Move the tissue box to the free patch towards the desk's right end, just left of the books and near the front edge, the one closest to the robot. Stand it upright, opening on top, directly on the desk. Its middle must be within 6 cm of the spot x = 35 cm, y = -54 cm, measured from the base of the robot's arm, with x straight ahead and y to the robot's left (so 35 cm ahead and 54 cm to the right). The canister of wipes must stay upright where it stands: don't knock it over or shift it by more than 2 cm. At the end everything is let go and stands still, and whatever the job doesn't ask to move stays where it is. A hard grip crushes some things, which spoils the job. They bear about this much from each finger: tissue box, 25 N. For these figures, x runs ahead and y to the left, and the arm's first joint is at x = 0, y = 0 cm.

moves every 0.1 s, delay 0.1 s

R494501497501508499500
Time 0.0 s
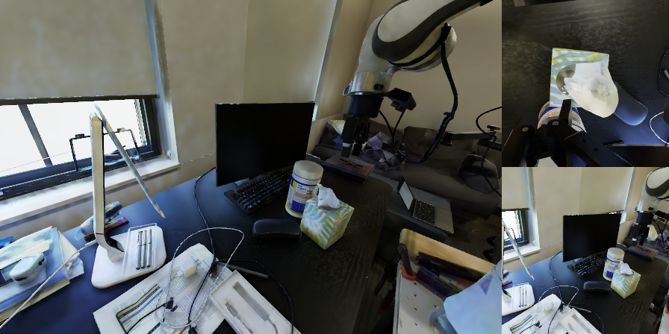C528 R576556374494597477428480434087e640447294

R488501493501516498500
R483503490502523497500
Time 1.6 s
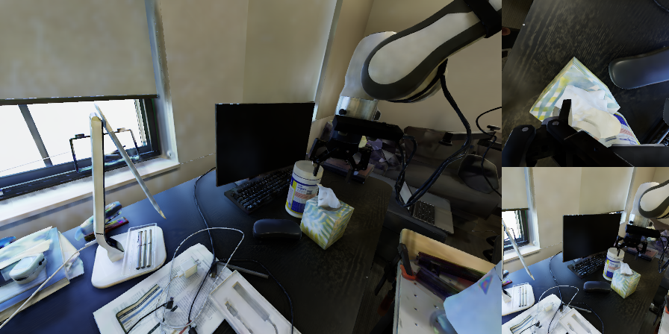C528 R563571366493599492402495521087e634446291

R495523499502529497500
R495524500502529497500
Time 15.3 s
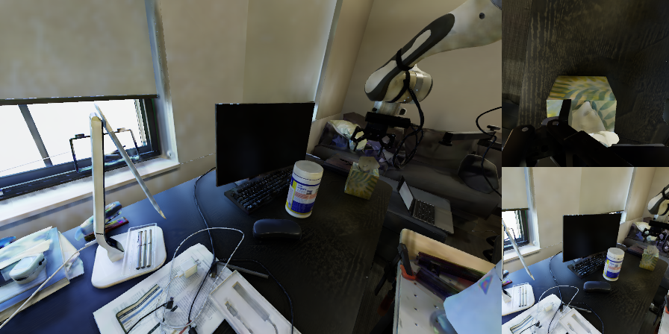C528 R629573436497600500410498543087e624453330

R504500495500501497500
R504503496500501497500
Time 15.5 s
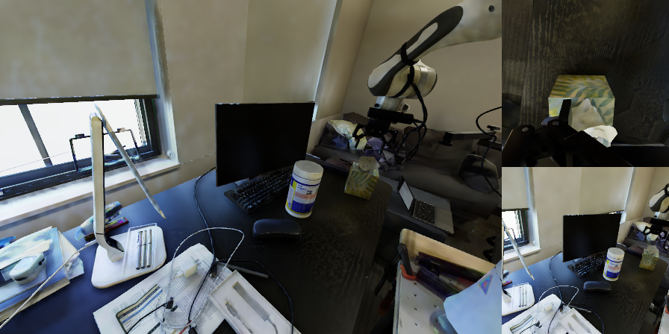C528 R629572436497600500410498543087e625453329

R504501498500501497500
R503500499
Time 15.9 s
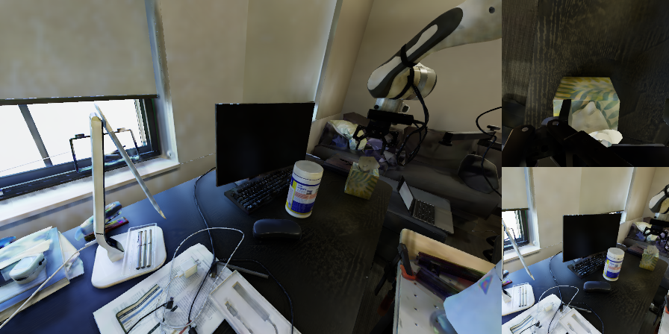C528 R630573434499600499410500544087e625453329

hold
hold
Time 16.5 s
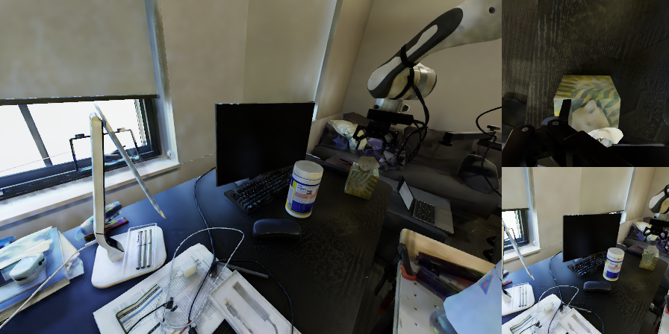C528 R630573435500600499410500544087e625453329

hold
hold
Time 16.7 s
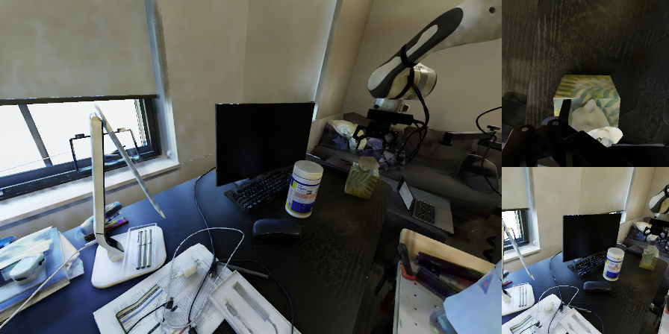C528 R630573435500600499410500544087e625453328

hold
hold
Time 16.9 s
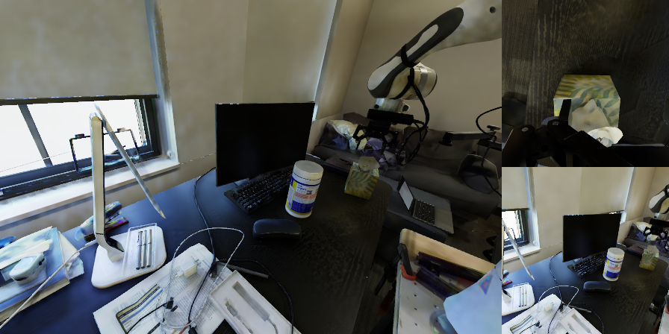C528 R630573435500600499410500544087e625453328

hold
hold
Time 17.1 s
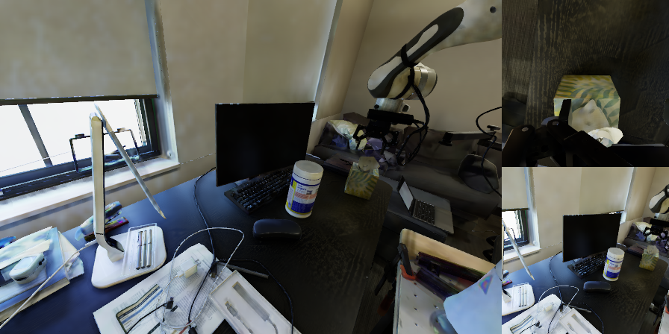C528 R630573435500600499410500544087e625453328

hold
hold
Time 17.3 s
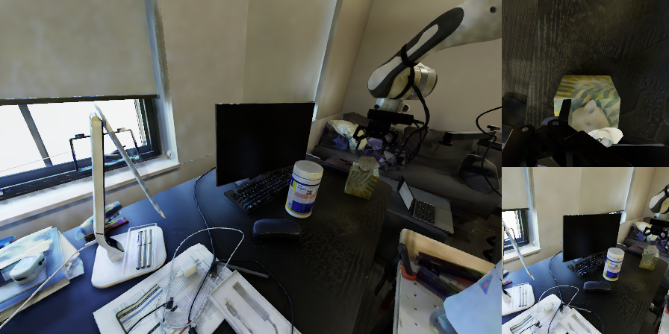C528 R630573435500600499410500544087e625453328

hold
hold
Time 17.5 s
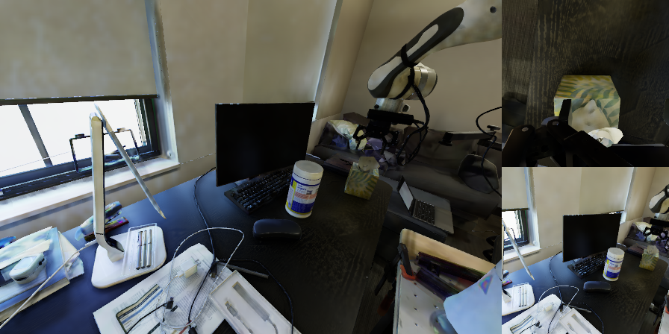C528 R630573435500600499410500544087e625453328

done
